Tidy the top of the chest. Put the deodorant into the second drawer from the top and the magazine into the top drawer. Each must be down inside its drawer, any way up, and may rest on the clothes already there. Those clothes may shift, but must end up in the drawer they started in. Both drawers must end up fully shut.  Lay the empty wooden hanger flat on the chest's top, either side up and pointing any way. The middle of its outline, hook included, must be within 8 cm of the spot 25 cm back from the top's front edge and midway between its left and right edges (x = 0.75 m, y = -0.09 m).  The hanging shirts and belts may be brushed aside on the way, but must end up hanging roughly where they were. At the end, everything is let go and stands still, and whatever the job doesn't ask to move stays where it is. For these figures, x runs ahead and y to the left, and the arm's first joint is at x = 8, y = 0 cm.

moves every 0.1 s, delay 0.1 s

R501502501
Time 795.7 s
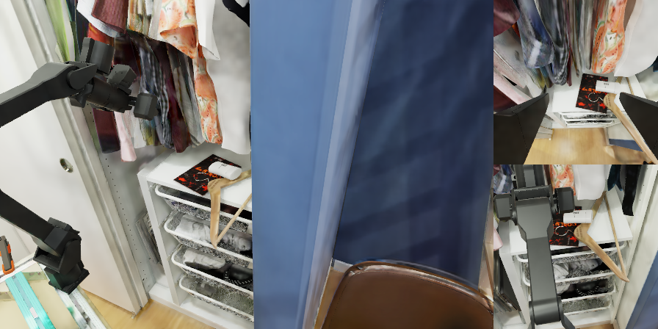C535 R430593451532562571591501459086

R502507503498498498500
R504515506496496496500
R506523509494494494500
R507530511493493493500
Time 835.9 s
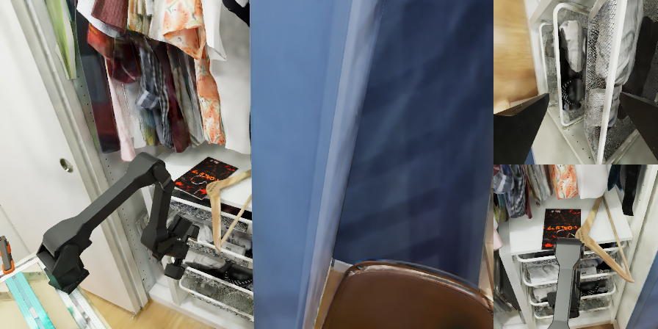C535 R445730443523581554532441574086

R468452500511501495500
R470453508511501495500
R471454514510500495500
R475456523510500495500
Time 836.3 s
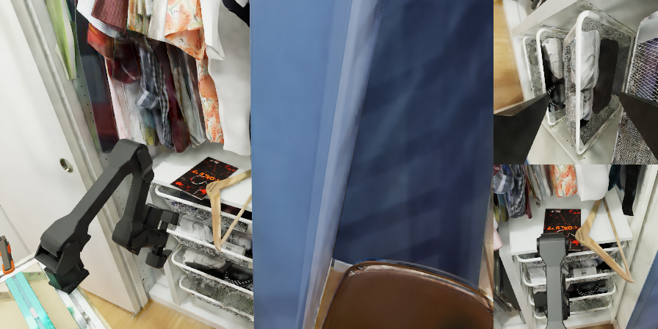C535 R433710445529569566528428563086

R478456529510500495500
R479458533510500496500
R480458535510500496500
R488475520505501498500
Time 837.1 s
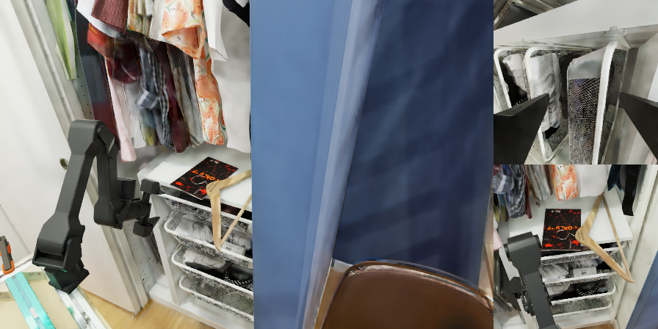C535 R423689461535554577522416550086

hold
hold
hold
R502505503
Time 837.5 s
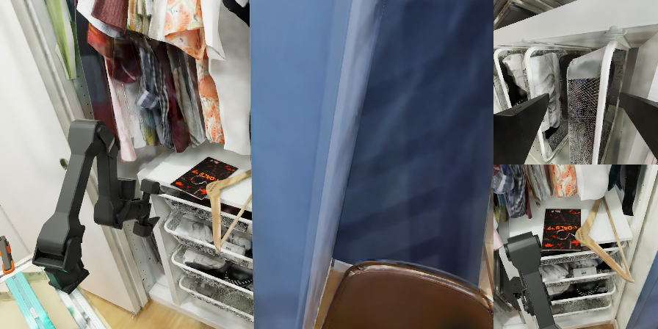C535 R423689461535554576522416550086

R504508508
R505508511
R504508512
R504509512
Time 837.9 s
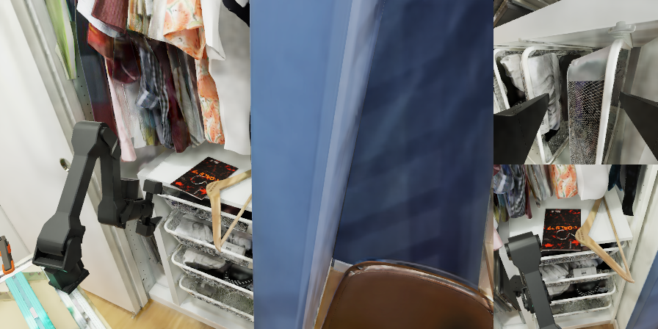C535 R424691464535554576522416550086

R505509511
R505509511
R504508509
R500504500498499500500
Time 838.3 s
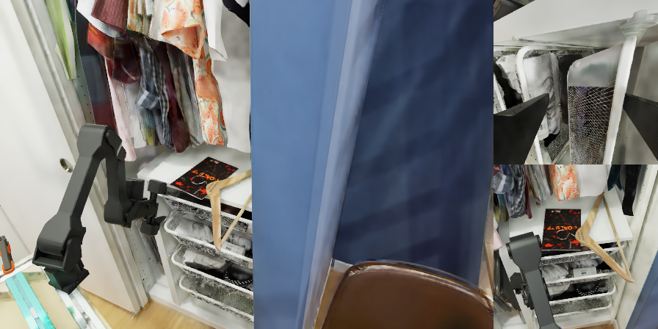C535 R426695468535554576522416550086

R495503491495499502500
R493503486493500503500
R493502485493500503500
R495502489495500502500
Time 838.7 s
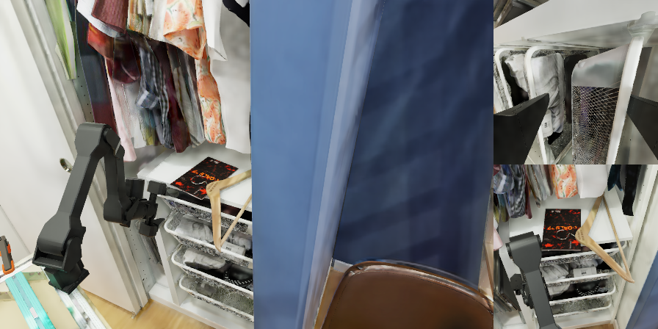C535 R425696466533560573524420555086

R495502489496500502500
R494501487496500502500
R492501484495500502500
R493501485496500502500
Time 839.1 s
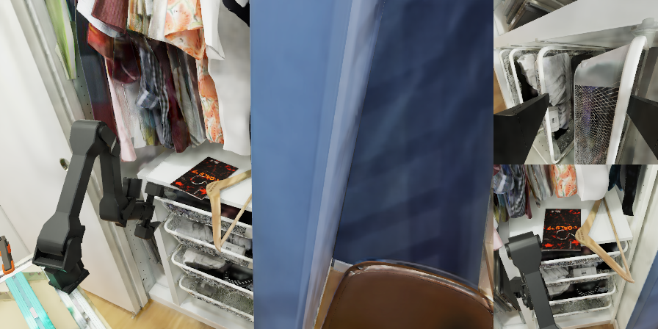C535 R423695461532564570526423559086

R493501485496500502500
R493501485496500502500
R493501485495500502500
R494501488496500501500
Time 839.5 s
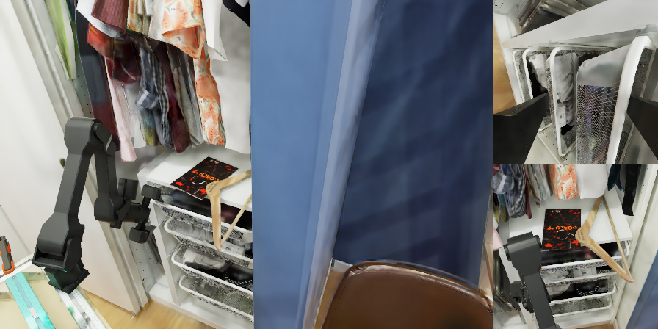C535 R420695456530568566528427563086

R494501488496499501500
R493501487496499502500
R493501485496500502500
R493500485496500502500
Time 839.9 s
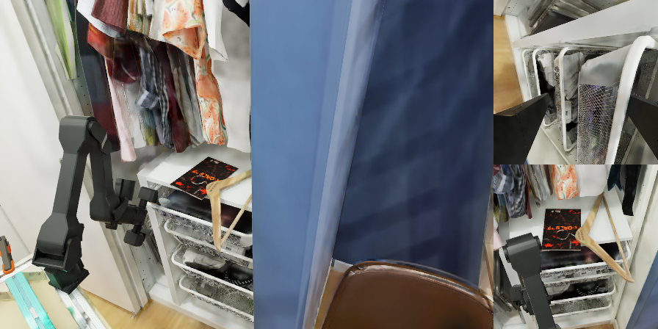C535 R418695451529572563529431566086

R493500484496500502500
R493500485496500502500
R493501485496500502500
R495501489496500501500
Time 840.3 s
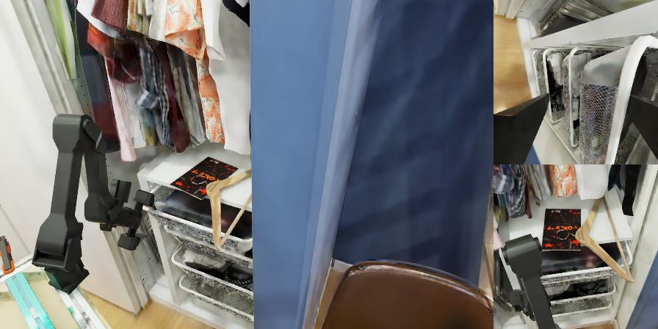C535 R416695445527576559530435569086

R495501488496500501500
R494500487496500502500
R493501484496500502500
R493500485496500502500
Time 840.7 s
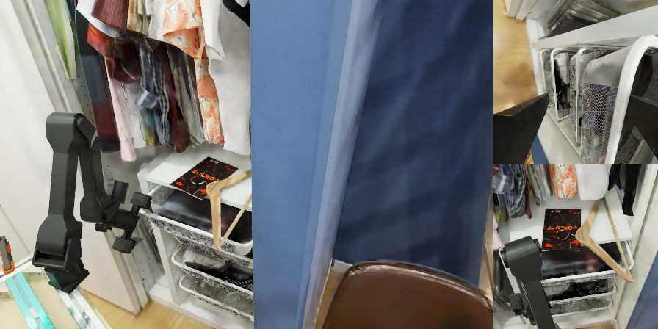C535 R414694441526579556532439572086

R493500484496500502500
R493500485495500502500
R493500485496500502500
R495500488497500501500
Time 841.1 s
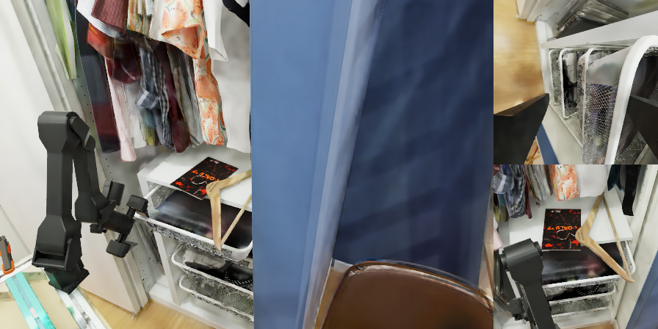C535 R411694435524582551533443576086

R495500488497500501500
R494500487496500502500
R493501485495500502500
R494501484495500502500
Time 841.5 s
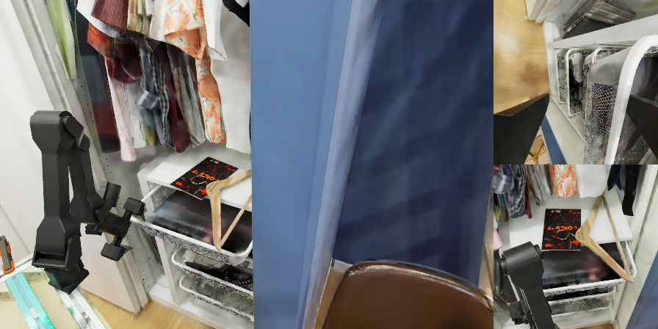C535 R409694430522585548534447578086

R493501484496500502500
R493500485496500502500
R494500486496500502500
R495501487496500501500
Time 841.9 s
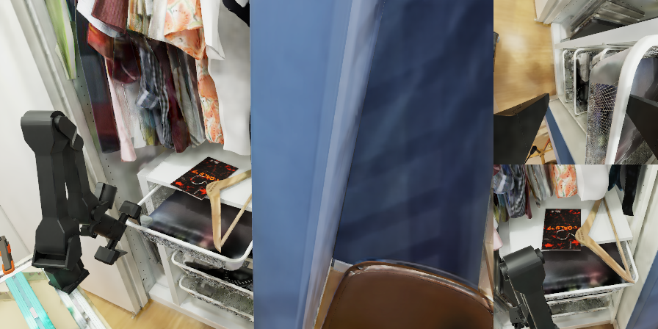C535 R407693425520588544535452580086

R497501491
R500483490
R503464487
R503475488
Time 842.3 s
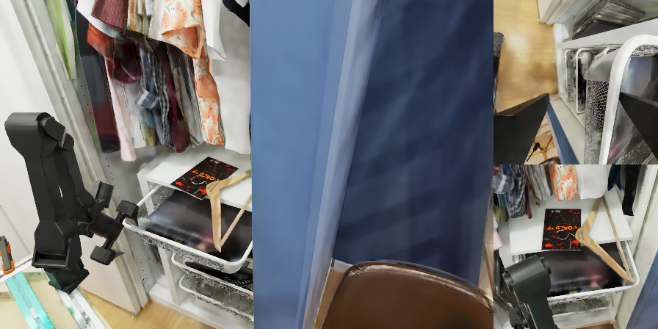C535 R406689422520589542536454581086

R501492495
R500499502
hold
hold
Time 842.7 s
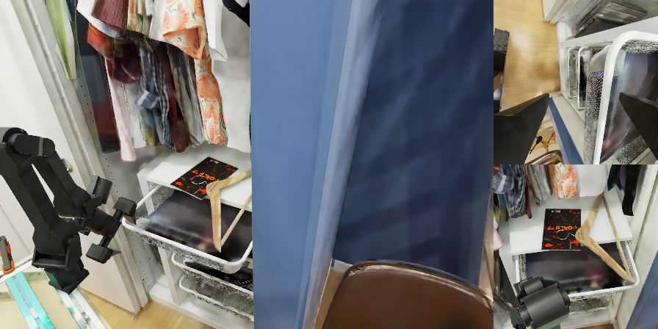C535 R407685419520589540536455582086

hold
hold
hold
hold
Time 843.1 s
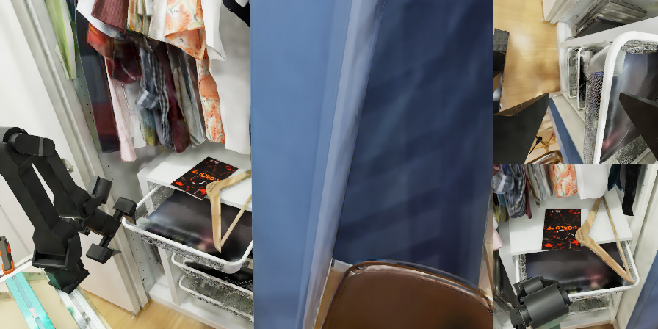C535 R407685419520589540536455582086

R517485503505501498500
R534472505509502496500
R541466510512502494500
R539467516513502494500
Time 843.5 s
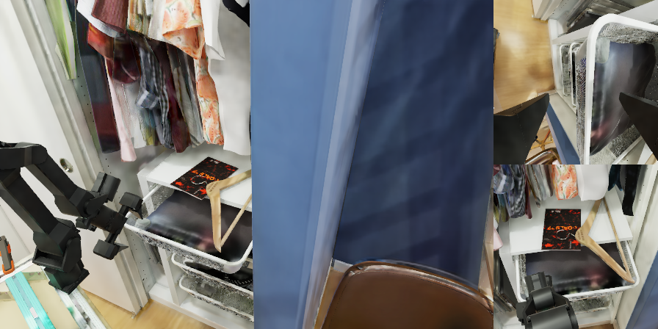C535 R415678421523585546536448577086

R538467524515501493500
R537469528516501492500
R536468531517501491500
R536468531517501491500
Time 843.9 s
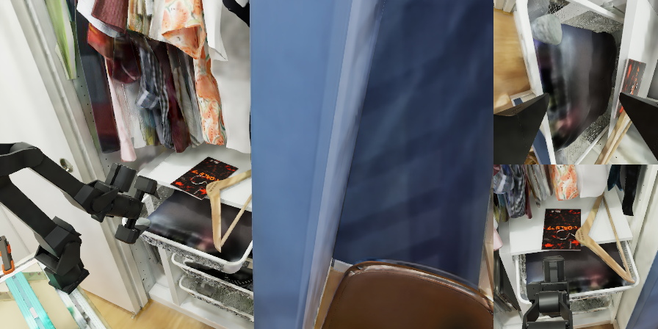C535 R430666431531572562532430564086

R536469531516500491500
R536469531516500491500
R522480519510500495500
R507493506504500498500
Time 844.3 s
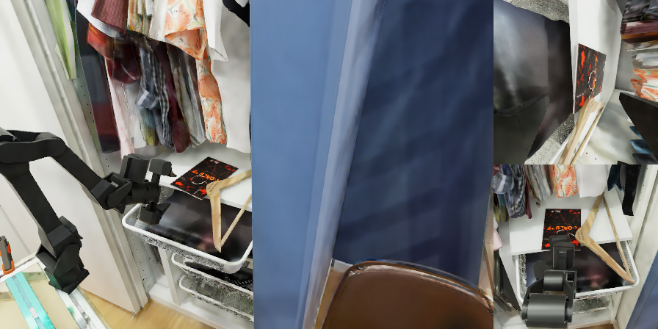C535 R443655443539552576524415547086

hold
hold
hold
hold
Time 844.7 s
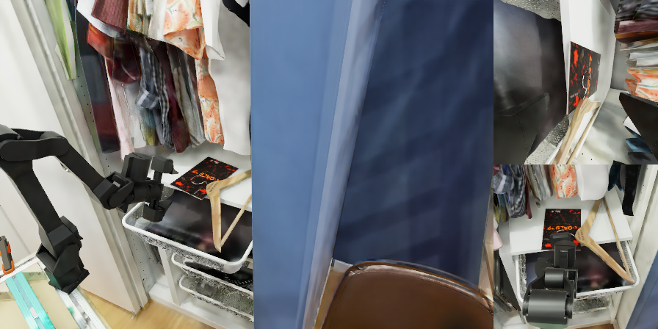C535 R444654444539551577523414545086

R502504504501501499460
R504509507503503498460
R505510509504504498460
R504511508504504498474
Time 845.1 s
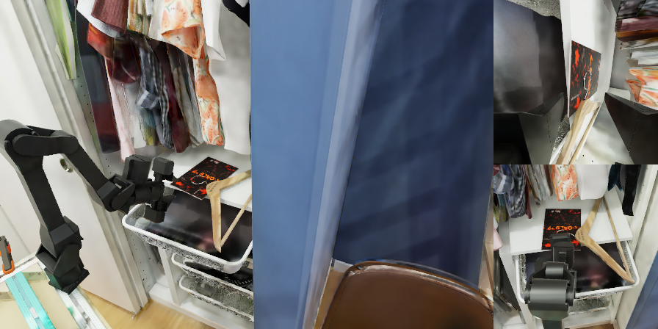C535 R444657446541549577523413543039

R504511508504503498500
R504511508504503497500
R504510508504503498500
R504508507503503498500
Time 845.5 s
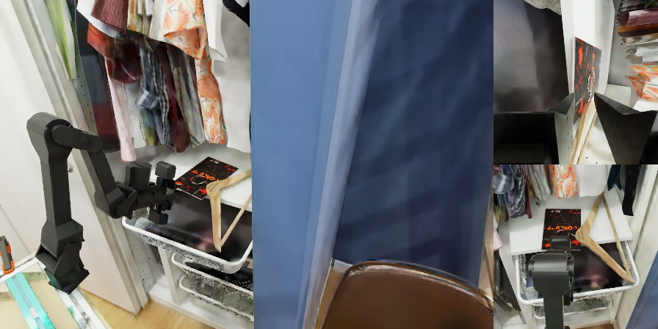C535 R446661449546543577522410537023

R504507506503503498500
R503506505503502498500
R502506505503502499500
R502505505
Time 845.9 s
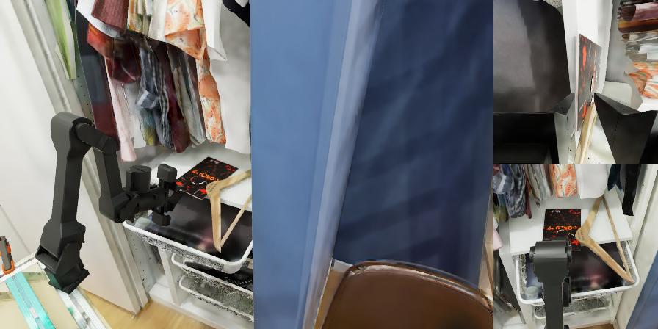C535 R447664451550539577521408533023

R502504504502501499500
R503502504
R503501504
R502501505
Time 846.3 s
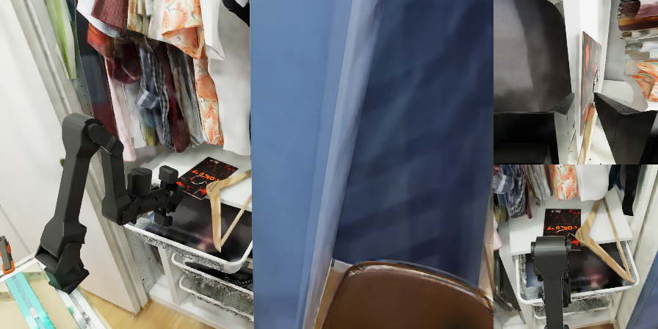C535 R448666452552537577520407531023

R502502504
R503502504
R503501504
R502501504
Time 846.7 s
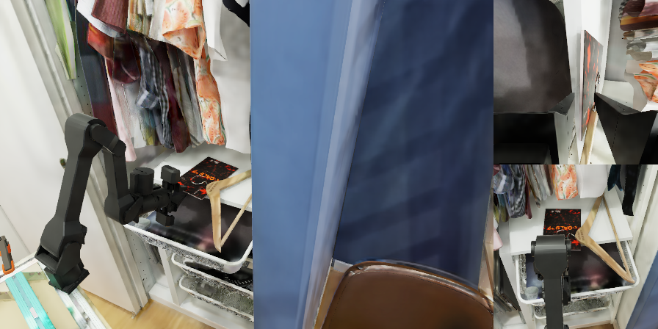C535 R449667454551537577520407531023

R502501504
R502501504
R503500505
R503500504
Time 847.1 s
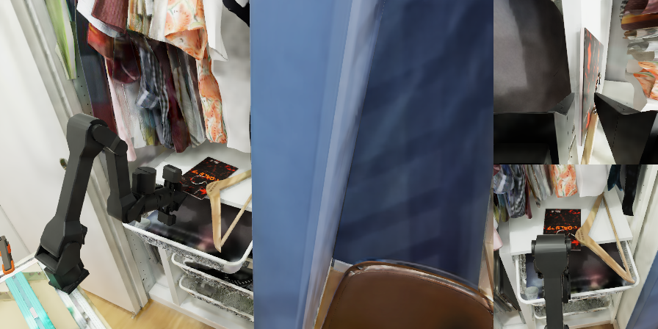C535 R450667455552537577520407531023

R503501504
R501501503
hold
hold
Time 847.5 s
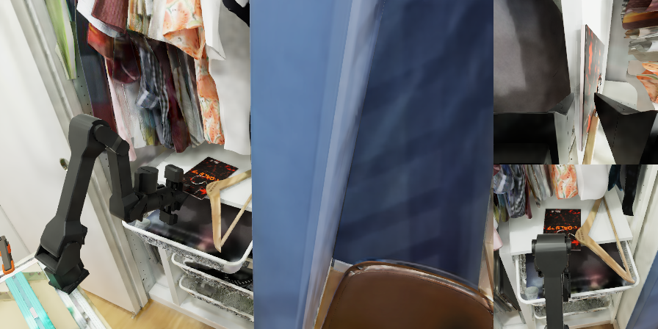C535 R451668457552537577521407531023

hold
hold
hold
hold
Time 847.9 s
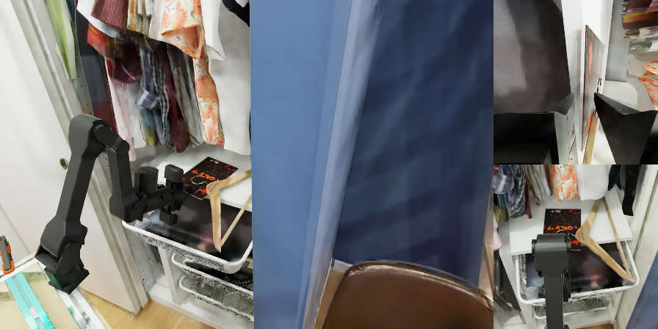C535 R451668457552537577521407531023

R501500500500500500476
R500500501499500500476
R499500501500500500489
R500500500500500500491
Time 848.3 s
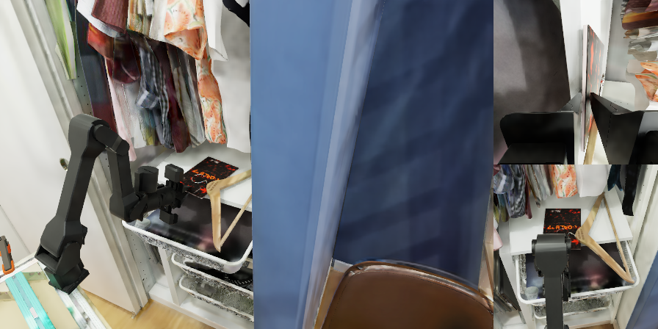C535 R451668457552537577520407531009

R500501499500500500491
R500500500499500500491
R499496500502500507491
R497492499506500513492
